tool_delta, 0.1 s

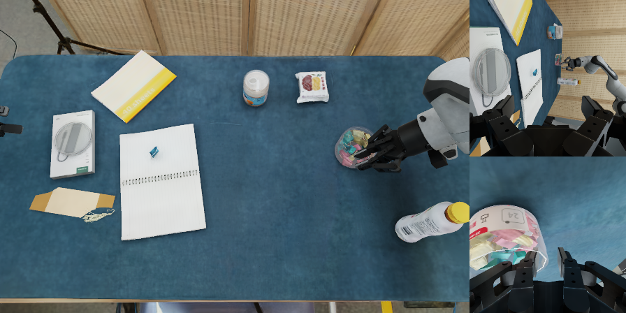R 318 757 293, -66 74 -12, -11 -26 -96, 25. L -525 667 357, 97 26 0, 26 -97 0, 85. Camera 824, -1 93 37, 100 1 0

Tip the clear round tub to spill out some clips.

R501495500503501500499 L500500500500500500499
